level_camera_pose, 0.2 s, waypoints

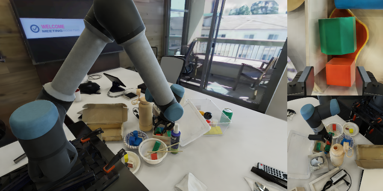R 86 563 664, -28 96 8, 95 29 -15, 40. Camera 645, -1 44 90, 100 2 0
R522641416472596508595529485040

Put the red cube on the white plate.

R522642416474596514595528487040
